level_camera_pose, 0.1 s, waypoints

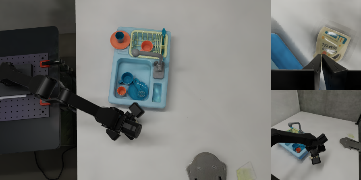R -30 1131 128, 32 94 12, -70 32 -64, 1. Camera 1207, -1 97 24, 100 1 0
R493783282532594512430532436001

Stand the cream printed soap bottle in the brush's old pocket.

R492787282532594513430532436002
